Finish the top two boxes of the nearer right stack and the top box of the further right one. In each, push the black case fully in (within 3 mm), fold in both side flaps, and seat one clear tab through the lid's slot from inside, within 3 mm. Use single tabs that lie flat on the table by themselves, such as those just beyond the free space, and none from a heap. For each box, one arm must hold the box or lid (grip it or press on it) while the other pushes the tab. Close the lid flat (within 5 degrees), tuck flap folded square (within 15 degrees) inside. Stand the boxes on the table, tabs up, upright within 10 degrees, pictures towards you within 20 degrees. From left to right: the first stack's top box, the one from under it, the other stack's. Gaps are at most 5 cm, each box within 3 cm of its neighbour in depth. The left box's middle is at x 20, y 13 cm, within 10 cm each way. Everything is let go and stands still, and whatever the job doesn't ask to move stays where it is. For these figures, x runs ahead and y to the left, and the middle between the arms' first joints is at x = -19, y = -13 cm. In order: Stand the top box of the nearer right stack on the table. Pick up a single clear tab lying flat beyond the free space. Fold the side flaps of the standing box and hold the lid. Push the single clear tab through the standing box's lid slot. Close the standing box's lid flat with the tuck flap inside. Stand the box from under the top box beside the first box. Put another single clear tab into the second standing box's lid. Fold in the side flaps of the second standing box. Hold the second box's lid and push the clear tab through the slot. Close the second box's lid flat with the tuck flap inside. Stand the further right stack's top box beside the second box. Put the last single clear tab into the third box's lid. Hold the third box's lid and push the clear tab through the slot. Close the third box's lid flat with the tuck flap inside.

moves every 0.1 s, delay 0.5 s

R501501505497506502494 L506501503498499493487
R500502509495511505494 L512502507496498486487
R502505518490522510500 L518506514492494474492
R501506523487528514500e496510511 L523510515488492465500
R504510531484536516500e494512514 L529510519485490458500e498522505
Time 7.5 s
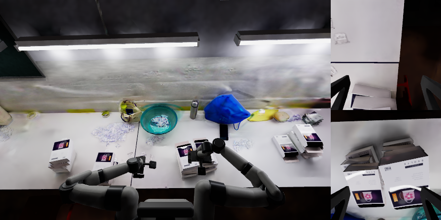C549 R548750356505600502400505504089e603687295 L454773353501600500500500400089e397685301

R502509536483539517500 L534511518482489454500e502536511
R501512539483541518500 L540507521478485456500
R501520535482540519500 L546504519474484458500
R500522531483537518500 L549501514467482465500
R500522530485534516500e492518512 L548499513462481471500
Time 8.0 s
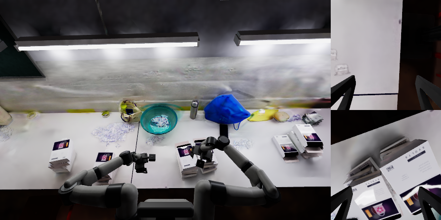C549 R551755364486598484411495545083e602692299 L466775360549586488505483402075e396693302

R497514523490524512500e493510510 L546495513458481477500
R497508518494517508500 L543494515456481481500
R496498513499508505500 L537505515457485487500
R495496508501502503500 L533514514460489490500
R497496505 L523518514470493495500
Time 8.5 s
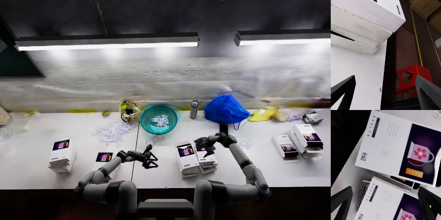C549 R554764381446582480464499593083e600701304 L487776369594529484508432427075e402714309

R497496504 L517517512479498498500
R497496503 L508510508490500499500
R497496503e499495502 L504500505
R497497502 L501496503
R498498502 L500497502
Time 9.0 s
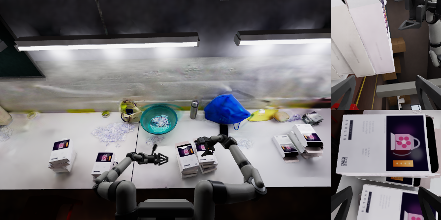C549 R554768385438577484478503597083e598704306 L503780375600501499501400491075e414729316

R499499501 L500497502
L500498501
hold
hold
hold
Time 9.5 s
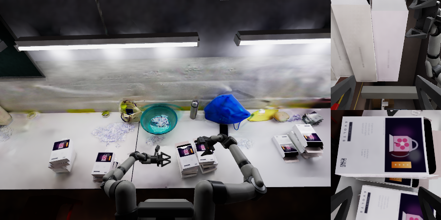C549 R553767385438577484478502597083e598703307 L505783377600501499501400500075e420732320

hold
hold
hold
R499511501 L508499501500497500500
R497522502 L516499501500494500500
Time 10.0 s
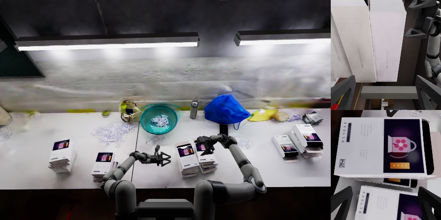C549 R553767386438577484478501597083e598704307 L505783377600501499501400500075e420732320

R494538502 L522498501500491500500
R491549500 L523503498499490501500
R483540496 L520504499499490501500
R474523494 L518503500499491500500
R471508494 L510503499499495500500
R469499496 L503503498
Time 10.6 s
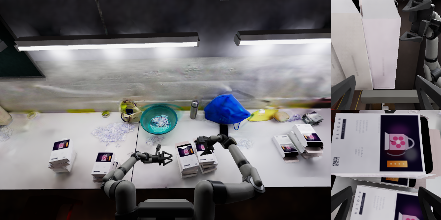C549 R552772387438577486478500597083e597707308 L511780379600500505500400499075e420734318

R474500494
R480500495
R491500498 L500501501500499501463
R495499499 L500501500500500501463
L500501500500500500475
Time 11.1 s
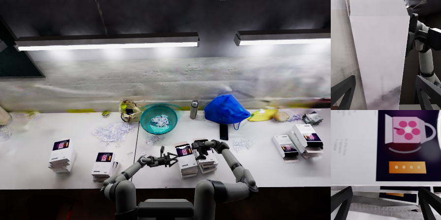C549 R542785385437576485479502598083e594714310 L518781378599500516500400500075e420738315

L500500500500500500491
R498500499 L499500500500500500491
L499500500500500500491
hold
hold
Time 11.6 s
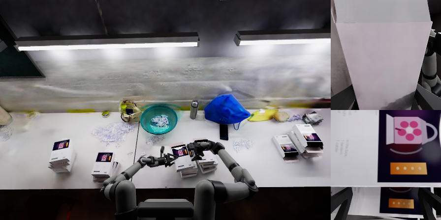C549 R538785384437576485478502598083e594714310 L518781378599501516501400500048e420738315

hold
hold
R503491499 L497488500502500500490
R507482499 L494475500504500501490
R514464499500501502492 L482460503517502502490
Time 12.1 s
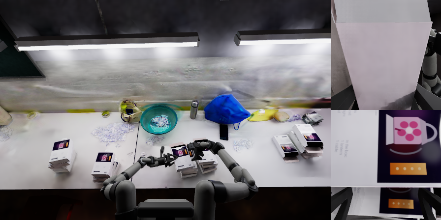C549 R537785384438577485478502598083e594713309 L518781378599501516501400500048e418736314

R522453499499503504492 L470452507529504503490
R520451495498507513500 L465464509538504504490
R513455490497510522500 L470479506541504505490
R503462485496511527500 L480491499540505504490
R497468484495512527500 L486495495539506504490
R479474490497509522500 L488496497540505504490
R465482495498507517500 L489495497541505504490
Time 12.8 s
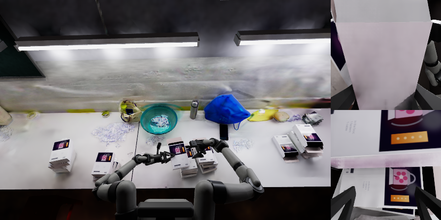C549 R540766383429569487482500598075e598706305 L508766380599500512505406465048e410730311

R463490497499504512500 L490496498541506504490
R471494499499503507500 L491496497540506504490
R488498502499502503500 L492498498531504503490
R497499502 L492500500522503502490
R502501502 L496500500511502501490
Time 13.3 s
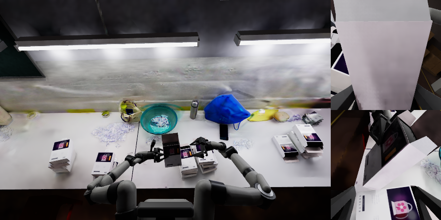C549 R532750378406533499499501600075e602700298 L500764379600503505506453412048e405726307

R502500501 L499500501504500500490
R502500501 L501498501
R502500501 L502497502
R502501501 L501497502
L501497502
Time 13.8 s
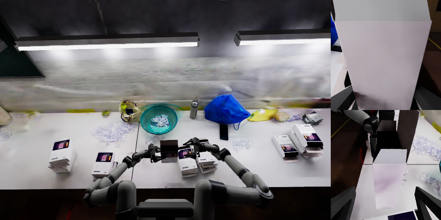C549 R524748377404526500500501600075e602702298 L496763378600507500500499400048e404729304

L501498502
L501498501
hold
hold
hold
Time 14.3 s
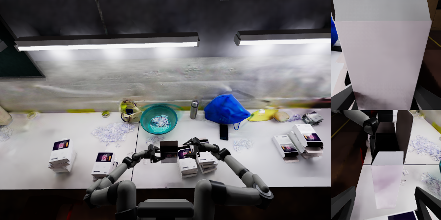C549 R524748377403526500501501600075e602702299 L496763378600506500500499400048e404729304

R489502500
R477505500500500501500
R465507501
R458507499501499503500
R465504499
R474503499
R486502499500500500462
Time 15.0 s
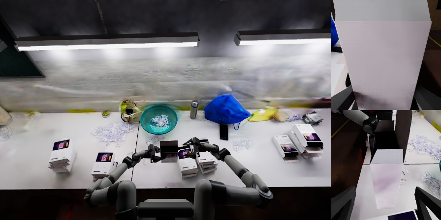C549 R522749378404527501502502600075e601704299 L496763378600506500500499400048e404729304

R493500499500500500462
R497499499501500500476
R497499499501500500491 L500501499500501500492
R497499499501500500491 L500501499500501500492
R498499499501500500491 L500501499500501500492
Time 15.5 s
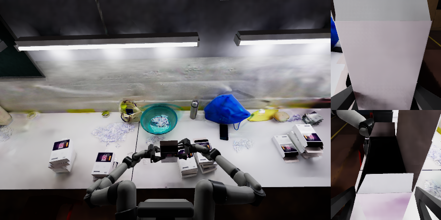C549 R508752378403524501501502600062e598711303 L496763378600506500500500400048e404729304

L501501498
hold
hold
hold
L500500499500500500530
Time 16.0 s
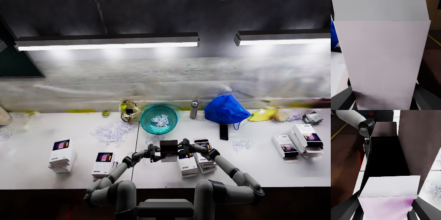C549 R508752378403524501501502600047e598711303 L496762379600506501501500400047e404729304

L500500499500500500530
L487501501499500500522
R500498501 L474502503499500501505
L458519512501504511493
L448537518503508521493
R493508496 L454549524506513530495
